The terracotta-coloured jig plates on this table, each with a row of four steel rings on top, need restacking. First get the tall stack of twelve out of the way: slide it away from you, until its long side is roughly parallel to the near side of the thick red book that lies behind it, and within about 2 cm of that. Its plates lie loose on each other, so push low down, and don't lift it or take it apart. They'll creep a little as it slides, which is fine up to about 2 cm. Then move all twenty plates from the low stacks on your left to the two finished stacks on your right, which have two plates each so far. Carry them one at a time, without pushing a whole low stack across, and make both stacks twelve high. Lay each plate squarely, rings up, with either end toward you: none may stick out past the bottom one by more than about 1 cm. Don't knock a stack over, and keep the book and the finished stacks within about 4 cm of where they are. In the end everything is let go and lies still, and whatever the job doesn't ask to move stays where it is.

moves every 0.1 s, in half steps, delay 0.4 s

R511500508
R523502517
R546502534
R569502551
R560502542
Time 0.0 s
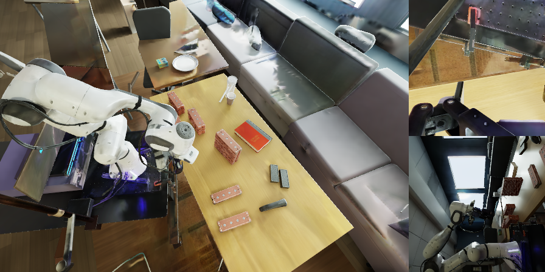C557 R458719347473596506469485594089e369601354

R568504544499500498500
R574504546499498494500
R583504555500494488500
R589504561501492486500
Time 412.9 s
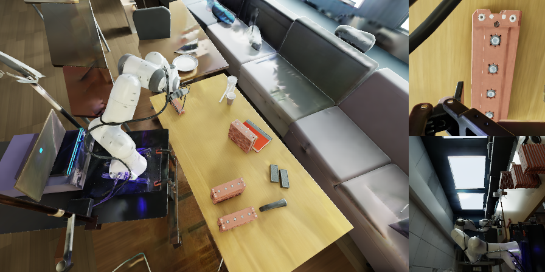C557 R441778507498600502415500447089e429635419

R509504511493500495500
R510502506494500494500
R513500502495498496500
R513500499495498496500
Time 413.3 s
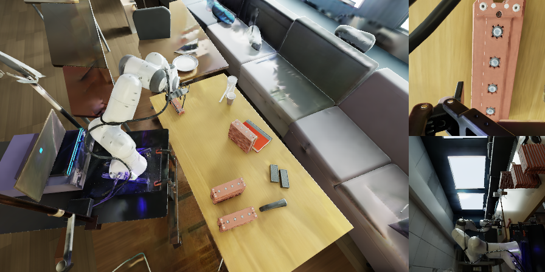C557 R440779509498600502415499447089e429637420

R515498498495498496500
R515498498495498496500
R512498498495500496500
R509500500
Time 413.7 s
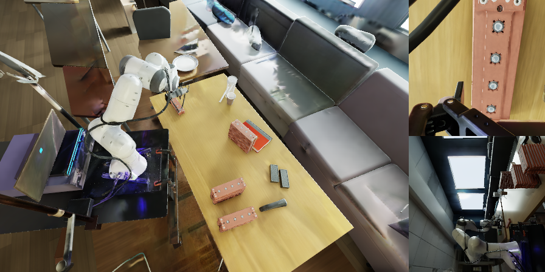C557 R439780511498600502415499447089e429638421

R504502500
hold
hold
hold
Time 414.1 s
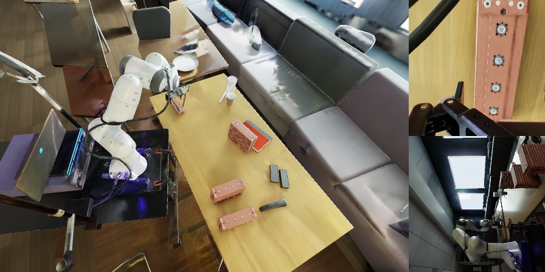C557 R441779510499600500416500446089e429638421

hold
hold
hold
R498516501500502500500
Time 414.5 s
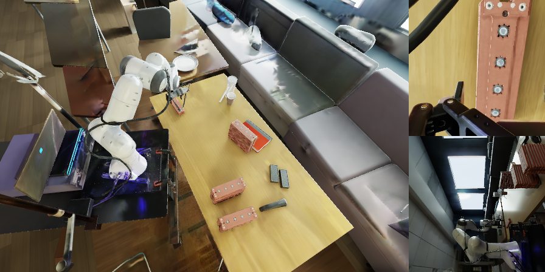C557 R441780510500600500415500447089e429639421

R496536500500504500500
R497556502
R496568505503504501500
R499560510
R500546512
R501526513
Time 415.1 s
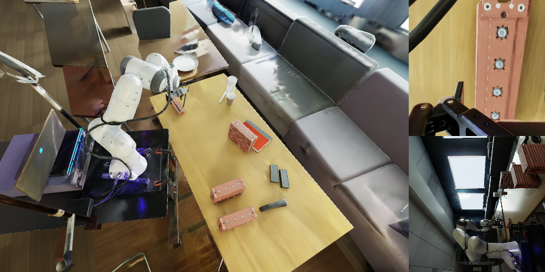C557 R441782510500600498415499447089e429640422

R501510513
R501502513
R500500512
R500500509
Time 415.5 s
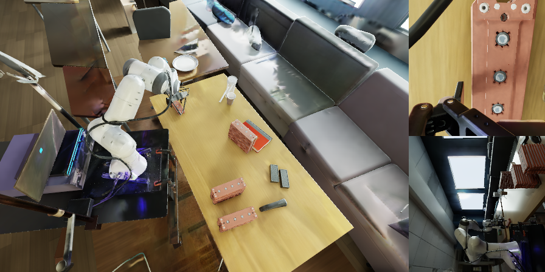C557 R440791509500600497414498449089e430645425

R499500507
R500502504504500500460
R499502503502500499460
R499502498500500500460
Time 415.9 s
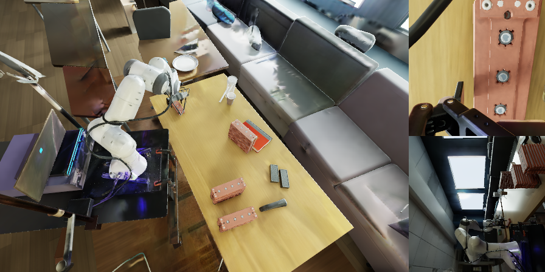C557 R441791510500600498414499449089e430646425

R499500498500500500460
R499500498500500500460
R499498498500500500460
R499498498500500500460
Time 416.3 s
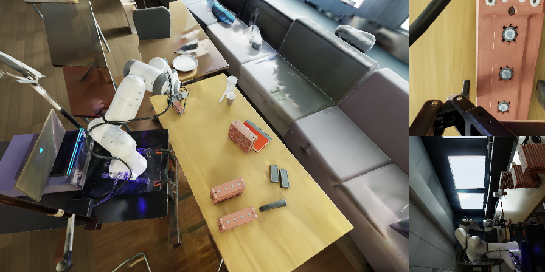C557 R441791511500600500414500449072e430646425

R499498498500500500460
hold
hold
hold
